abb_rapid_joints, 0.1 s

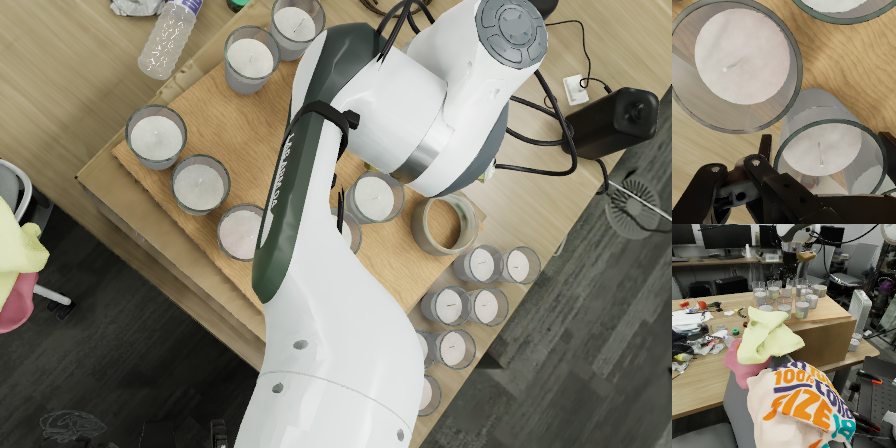R joints -4 35 -23 -77 15 114 -27, 696 -249 336, 10 0 -99, 3 100 0, 69. Camera 447 12 1114, 12 -25 -96, -1 -97 26
MoveAbsJ [-3.8,34.9,-22.6,-76.9,15.4,113.6,-26.5], vmax, fine, tool0;
g_MoveTo 68.9;

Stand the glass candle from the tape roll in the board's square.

MoveAbsJ [-3.2,33.8,-22.9,-78.9,15.2,114.3,-26.9], vmax, fine, tool0;
g_MoveTo 28.0;
